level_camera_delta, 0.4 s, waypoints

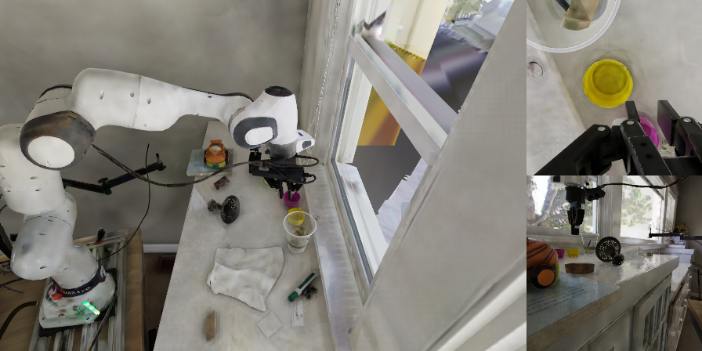R 71 644 645, 10 99 -4, -95 11 31, 24. Camera 753, 0 66 75, 100 0 0

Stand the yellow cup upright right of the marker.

R516579490499488495499
